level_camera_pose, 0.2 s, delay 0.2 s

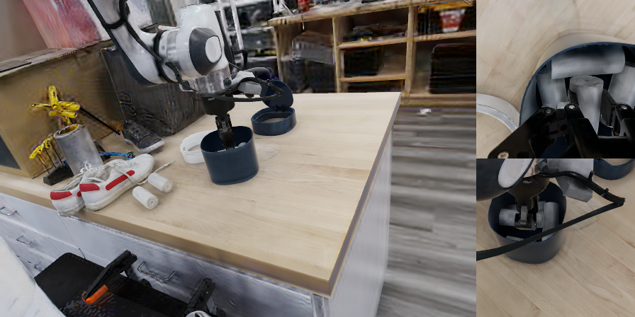R -95 369 733, 2 100 0, 12 0 -99, 28. Camera 423, -10 47 88, 98 20 0
R476592433502600500512500401028

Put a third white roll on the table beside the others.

R468570432500600498477499403000
